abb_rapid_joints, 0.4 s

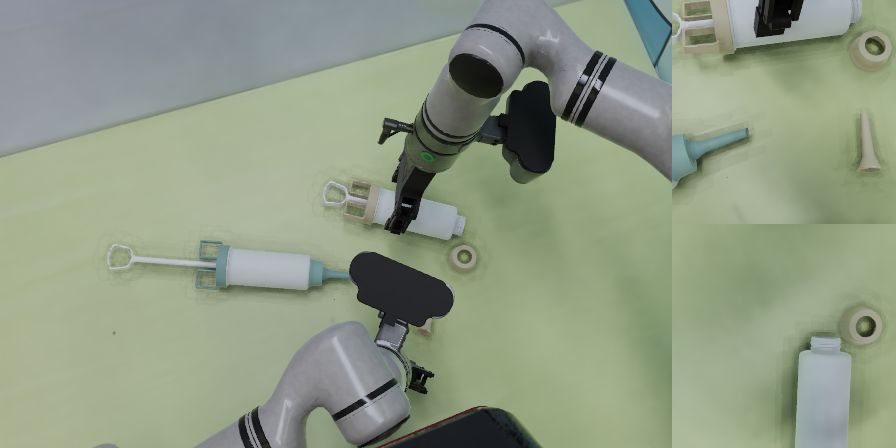R joints 54 93 -121 -63 72 79 157, 372 -141 81, -1 19 -98, -84 53 11, 55. L joints -47 -129 137 92 -29 -90 -35, 203 -65 49, 10 -22 -97, -73 -67 7, 25. Camera 125 43 1007, 26 -11 -96, -39 -92 0
T_ROB_R: MoveAbsJ [53.7,93.3,-120.8,-63.0,72.0,79.0,157.4], vmax, fine, tool0;
T_ROB_R: g_MoveTo 54.9;
T_ROB_L: MoveAbsJ [-46.6,-129.5,136.6,92.2,-28.9,-89.6,-35.4], vmax, fine, tool0;
T_ROB_L: g_MoveTo 25.1;

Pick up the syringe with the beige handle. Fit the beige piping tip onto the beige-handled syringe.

T_ROB_R: MoveAbsJ [52.8,92.7,-119.0,-58.0,75.0,79.2,152.7], vmax, fine, tool0;
T_ROB_R: g_MoveTo 55.1;
T_ROB_L: MoveAbsJ [-52.9,-128.4,138.2,89.6,-32.8,-86.5,-40.2], vmax, fine, tool0;
T_ROB_L: g_MoveTo 24.1;
